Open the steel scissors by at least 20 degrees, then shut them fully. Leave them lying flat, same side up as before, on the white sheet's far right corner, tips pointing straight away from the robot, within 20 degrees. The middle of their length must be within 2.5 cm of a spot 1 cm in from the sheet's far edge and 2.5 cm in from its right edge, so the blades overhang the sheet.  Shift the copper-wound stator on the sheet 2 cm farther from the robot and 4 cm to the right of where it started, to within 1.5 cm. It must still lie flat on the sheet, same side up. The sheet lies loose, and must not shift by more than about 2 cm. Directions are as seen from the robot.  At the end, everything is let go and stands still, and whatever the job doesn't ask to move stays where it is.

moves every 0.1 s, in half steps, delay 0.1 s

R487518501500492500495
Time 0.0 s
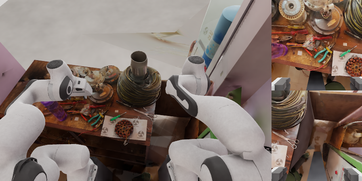C556 R565701375499600499600502503079e570616261 L412698371501600501600499503079e414616254

R474534501500482500500
R460554504500476500494
R457558505502474501500
R464548506502478501500
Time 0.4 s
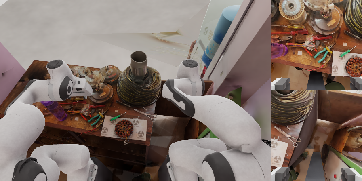C556 R559709375499600498599501517068e571614264 L412698371501600501600499503079e414616254

R464548504502478501500
R462550505500474500496
R462548505500478500500
R462550505500478500493
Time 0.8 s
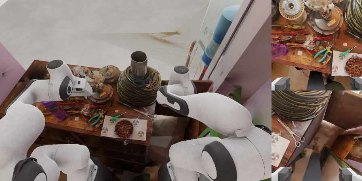C556 R550721375500600498593501536057e571611274 L412698371501600501600499503079e414616254

R461550507501474503500
R464548504501476503500
R464550506500478500495
R462550505500474500495
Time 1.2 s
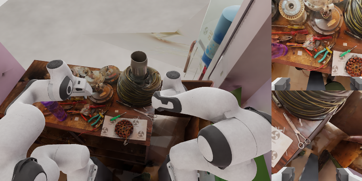C556 R544729376499600499586501550057e570609285 L412698371501600501600499503079e414616254

R462548505500478500500
R464550506502478501500
R461548507502474501496
R462548505500478500500
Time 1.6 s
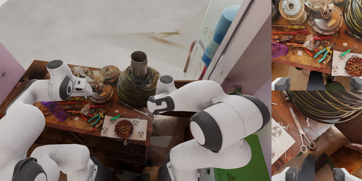C556 R537739376500600499576501565049e566609297 L412698371501600501600499503079e414616254

R462552505500478500492
R463550508502472501500
R463546503502476501500
R462550505500478500494
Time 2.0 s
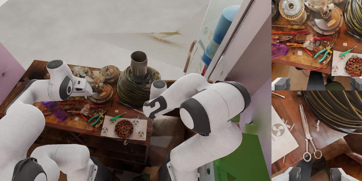C556 R527751377500600499561501579041e559612312 L412698371501600501600499503079e414616254

R462550509500474500494
R464548506500478500500
R468546505500484500500
R474538505500488500500
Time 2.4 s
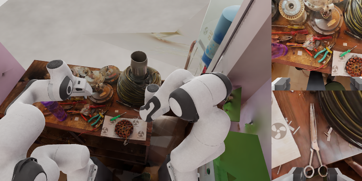C556 R521759377500600499549501587032e554616323 L412698371501600501600499503079e414616254

R477538504500490500500
R482534504502492501500
R486524503
R489518502
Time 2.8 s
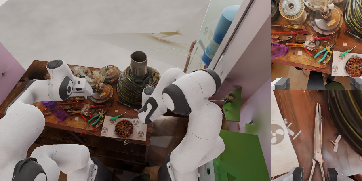C556 R517766378499600500543501590032e549620330 L412698371501600501600499503079e414616254

R490516503
R494516504
R495516502
R493516502
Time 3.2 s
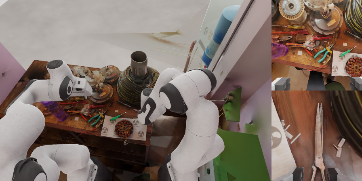C556 R516769378499600500543501590032e547622333 L412698371501600501600499503079e414616254

R491514501
R495510502
R499504502
hold
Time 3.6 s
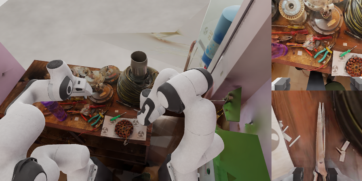C556 R515771378499600500543500590032e545624335 L412698371501600501600499503079e414616254

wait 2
R500506504
R502512507
R502512507
R500512506
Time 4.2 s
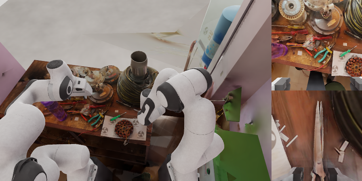C556 R515773379500600500543500590032e545625336 L412698371501600501600499503079e414616254

R502512505
R502512505500502500500
R501514503
R499510502
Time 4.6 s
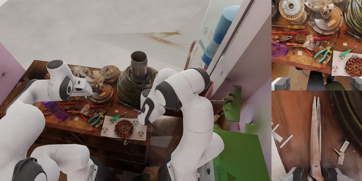C556 R515775380500600500544500590032e544626338 L412698371501600501600499503079e414616254

R499510502
R499508502
R500500500
hold
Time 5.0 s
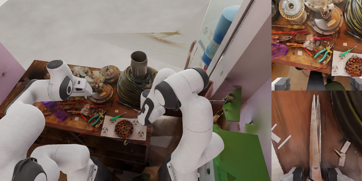C556 R515776380499600500544500590032e544627338 L412698371501600501600499503079e414616254

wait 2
R500500500500500500468
R500500500500500500468
R501496498500500500480
R501498498500500500480
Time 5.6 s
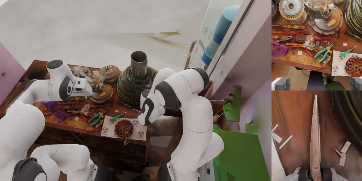C556 R515775380499600500544500590021e544626338 L412698371501600501600499503079e414616254

R499498497500500500480
hold
R500486500
R503472503
R503468499500506500490
R502474494498512499490
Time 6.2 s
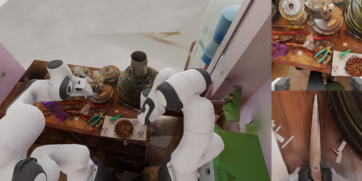C556 R515772380499600500545500589021e545625336 L412698371501600501600499503079e414616254

R496490483498524499490
R493496478500532500490
R493498474500534500490
R496498475500534500490
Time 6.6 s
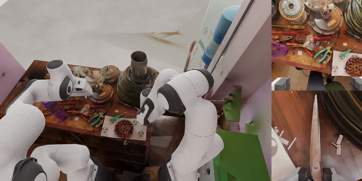C556 R515770376500600500563500577021e545622332 L412698371501600501600499503079e414616254

R497498480500534500490
R495498479500534500490
R493500474500534500490
R494498476500534500490
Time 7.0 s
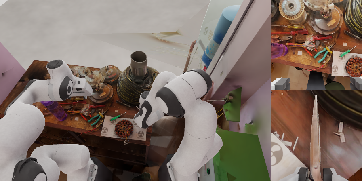C556 R514770372500600500579500561021e543622329 L412698371501600501600499503079e414616254

R496498477500534500490
R495500479500534500490
R495502479500532500490
R494502481500526500490
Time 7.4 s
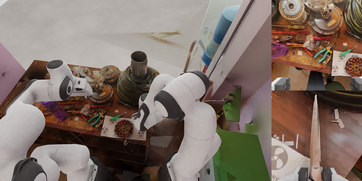C556 R513770368500600500593500537021e541621327 L412698371501600501600499503079e414616254

R497502486502520501490
R498504489502520501490
R499504487500522500490
R497506484500522500490
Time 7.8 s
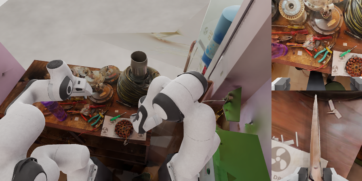C556 R512771365500600500598500521021e539621325 L412698371501600501600499503079e414616254

R497504490500514500490
R500502496
hold
hold
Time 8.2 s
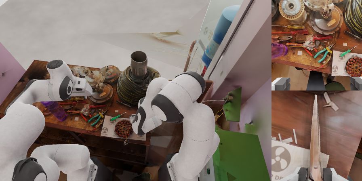C556 R512771363500600500599500515021e538622325 L412698371501600501600499503079e414616254

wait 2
R499506497
R498512495
R497512497
R498512499
R498508499
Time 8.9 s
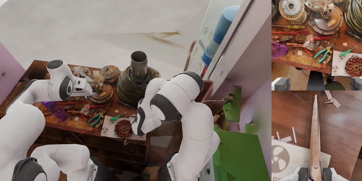C556 R512773363500600500599500515021e537623326 L412698371501600501600499503079e414616254

R498510499
R498510499
R499510502
R500508500
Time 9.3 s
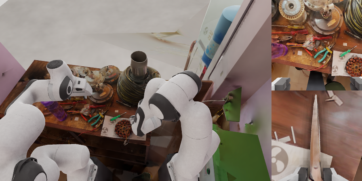C556 R512775363500600500599500515021e536624328 L412698371501600501600499503079e414616254

R500508500
R500500500
hold
hold
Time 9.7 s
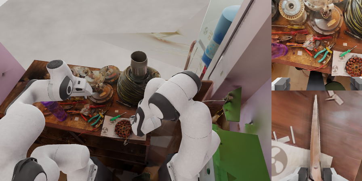C556 R512775363500600500599500515021e536624328 L412698371501600501600499503079e414616254

hold
R500500500500500500514
R500500500500500500514
R500500500500500500514
R498500499500500500505
hold
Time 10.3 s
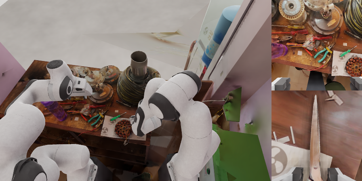C556 R512775363500600500599500515034e536624328 L412698371501600501600499503079e414616254

hold
R502490488
R505480476
R508484456499498502489
R507494453499496502489
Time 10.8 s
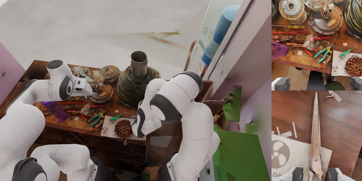C556 R512772358500600500599500516027e537622326 L412698371501600501600499503079e414616254

R508506460
R506504472501498503507
R503500480
R504500484499500502496
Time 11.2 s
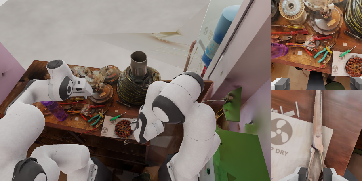C556 R513773352499600500598501518021e538621324 L412698371501600501600499503079e414616254

R501500485
R500500483
R504500484
R504500484502498501500
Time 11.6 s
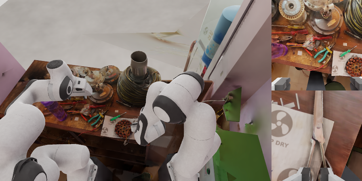C556 R513773349498600499598502518013e538621324 L412698371501600501600499503079e414616254

R503498486
R502498488
R500498494
hold
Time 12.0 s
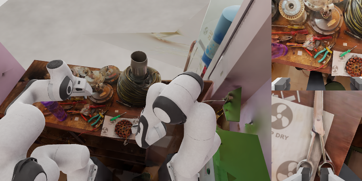C556 R514773346498600500598502519013e538621324 L412698371501600501600499503079e414616254

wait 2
R500504500
R502510501500498500500
R504514501
R501516503
R500500500
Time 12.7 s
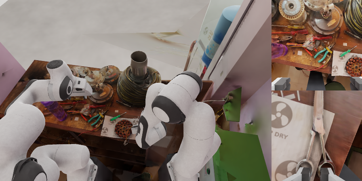C556 R514774346498600500598502519013e537622325 L412698371501600501600499503079e414616254

R500500500
R500498500
hold
R502502501
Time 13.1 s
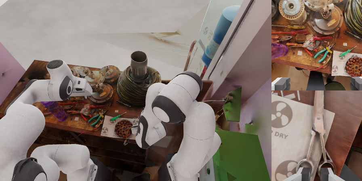C556 R514774346498600500598502519013e537622325 L412698371501600501600499503079e414616254

R502504501
R504504501502500501507
R506504502502500501507
R506504500500500500513
R506504500498500499511
R506504500498500499516
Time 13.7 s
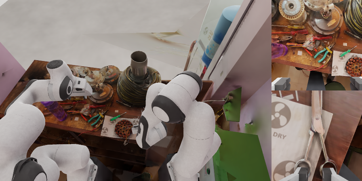C556 R515774347498600501598502519024e537622325 L412698371501600501600499503079e414616254

R504504500498500499511
R504504500500500500516
R503504499500498500511
R504504500498498499516
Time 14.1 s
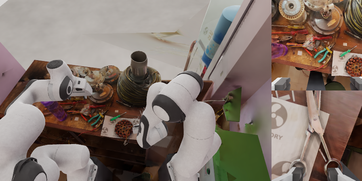C556 R516774347498600501598502519039e538622326 L412698371501600501600499503079e414616254

R504504500498500499511
R505504498498500499517
R503504499500500500512
R503504499498498499509
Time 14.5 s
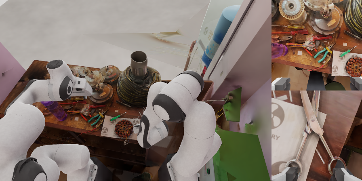C556 R517774347498600501598502518053e538622326 L412698371501600501600499503079e414616254

R499504497
R499504497
R501504498
R501504498
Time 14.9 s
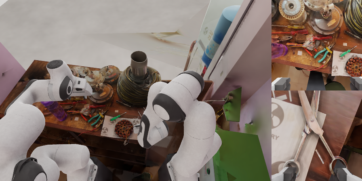C556 R517774347498600501598502519053e539622326 L412698371501600501600499503079e414616254

R501504498
R501504498
R501504498
R497494507
R495486519498494499500
R488486538498490499500
R488494544499490497500
R493504529499494497500
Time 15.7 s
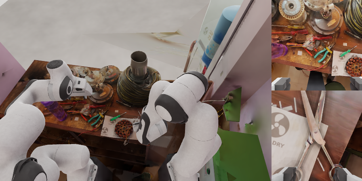C556 R515772353498600500597502524054e540620324 L412698371501600501600499503079e414616254

R493506523501494498496
R496506522501492498500
R495506524
R498512512498498499507
